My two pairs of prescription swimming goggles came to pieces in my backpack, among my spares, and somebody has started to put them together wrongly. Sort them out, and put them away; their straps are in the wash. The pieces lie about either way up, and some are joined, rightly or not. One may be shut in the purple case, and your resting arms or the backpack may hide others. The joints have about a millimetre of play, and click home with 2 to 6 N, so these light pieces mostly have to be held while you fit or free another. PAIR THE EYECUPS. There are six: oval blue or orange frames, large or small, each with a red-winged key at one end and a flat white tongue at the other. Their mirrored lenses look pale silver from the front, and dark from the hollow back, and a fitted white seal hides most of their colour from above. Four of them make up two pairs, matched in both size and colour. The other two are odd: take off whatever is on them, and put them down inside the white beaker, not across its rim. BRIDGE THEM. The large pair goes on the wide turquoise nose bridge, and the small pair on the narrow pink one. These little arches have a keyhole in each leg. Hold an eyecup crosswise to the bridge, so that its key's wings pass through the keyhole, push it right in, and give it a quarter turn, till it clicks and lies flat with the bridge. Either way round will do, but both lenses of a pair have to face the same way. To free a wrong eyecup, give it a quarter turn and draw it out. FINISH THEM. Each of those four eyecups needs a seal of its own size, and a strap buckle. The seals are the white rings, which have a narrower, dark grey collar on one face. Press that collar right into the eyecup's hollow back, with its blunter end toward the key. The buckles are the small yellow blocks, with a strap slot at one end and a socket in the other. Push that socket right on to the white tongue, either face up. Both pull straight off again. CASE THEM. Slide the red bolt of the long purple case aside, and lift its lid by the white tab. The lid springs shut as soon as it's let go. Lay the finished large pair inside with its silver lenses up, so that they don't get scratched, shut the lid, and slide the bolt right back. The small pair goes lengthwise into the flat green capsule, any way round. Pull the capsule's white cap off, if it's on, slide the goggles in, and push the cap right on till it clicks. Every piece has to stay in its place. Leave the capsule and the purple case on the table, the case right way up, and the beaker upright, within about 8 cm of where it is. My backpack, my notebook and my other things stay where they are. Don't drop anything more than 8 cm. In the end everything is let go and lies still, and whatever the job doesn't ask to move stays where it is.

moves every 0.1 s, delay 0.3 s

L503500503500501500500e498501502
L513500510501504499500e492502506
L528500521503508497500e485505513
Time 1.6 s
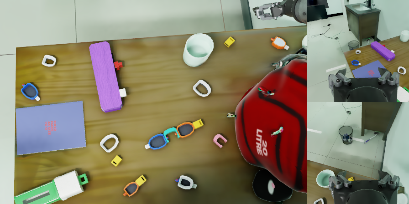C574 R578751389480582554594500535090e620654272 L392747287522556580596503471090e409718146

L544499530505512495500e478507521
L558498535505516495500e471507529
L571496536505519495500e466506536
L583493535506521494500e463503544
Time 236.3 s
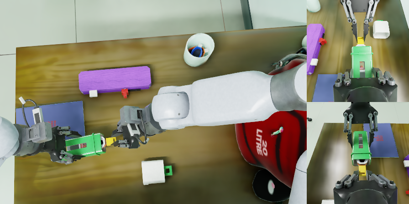C574 R468789303444583492487501599020e580670304 L448792300552585508515500401056e371701216

hold
hold
hold
hold
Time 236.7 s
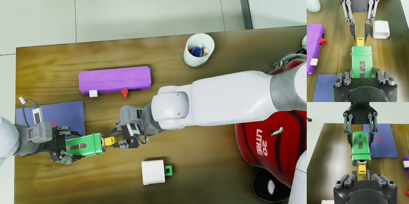C574 R468788303444583492487501599028e580670304 L448792300552585508515500401056e371701216

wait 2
R504495500
R507490501
R518486497500500500540
R527486493501501500540e531491487
R537499483500501500540e538498486
R542511474500501501524
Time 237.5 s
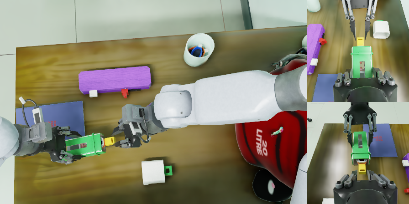C574 R471785303444582492487501599039e585669302 L448792300552585508515500401056e371701216

R547519469499501501513
R547520467499502500505
R546520469
R544519468499501501500
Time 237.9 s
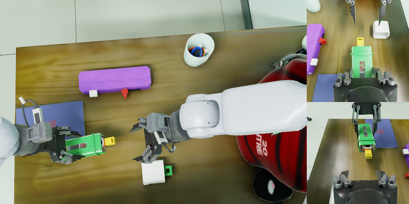C574 R488788296443582494489499599081e599669296 L448792300552585508515500401056e371701216

R533514477
R523510483
R510504493
R503501498
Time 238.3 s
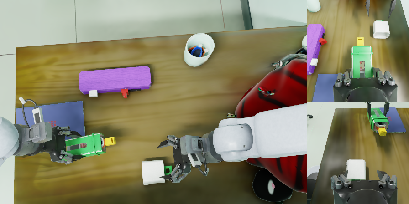C574 R505795286442581495491500600082e612672290 L448792300552585508515500401056e371701216

hold
hold
R496503499
R492507499
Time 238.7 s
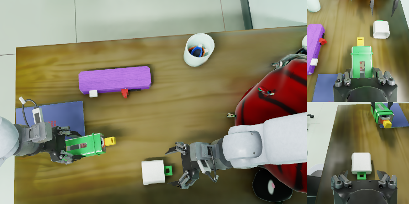C574 R508797284442581495491500600082e614673289 L448792300552585508515500401056e371701216

R485514498
R481518500500501500500
R482519499
R486518499
R490513500
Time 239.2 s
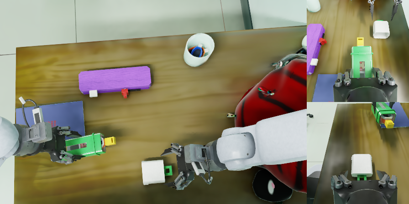C574 R503801283442581496492500600082e610677293 L448792300552585508515500401056e371701216

R493509500
R496504501
R498502501
hold
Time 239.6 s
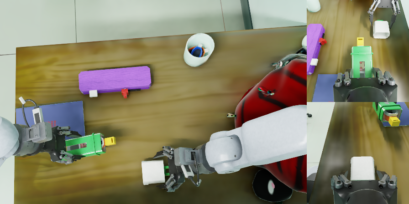C574 R498807283442582496492500600082e604682298 L448792300552585508515500401056e371701216

hold
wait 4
R500500500500500500460
R500500500500500500460
R500500500500500500460
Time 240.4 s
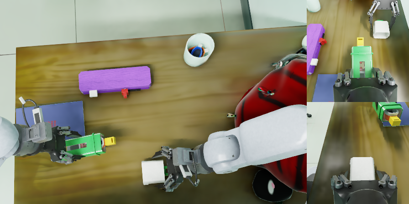C574 R498808283442581496492500600082e603683298 L448792300552585508515500401056e371701216

R500500500500500500460
R500500500500500500460
R500500500500500500460
hold
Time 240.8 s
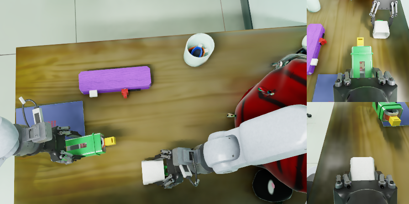C574 R498808283442581496492500600064e604683298 L448792300552585508515500401056e371701216

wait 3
R500493500
R500486500
R505473507500499499490
R511466513500499497490
R520465529502498495490
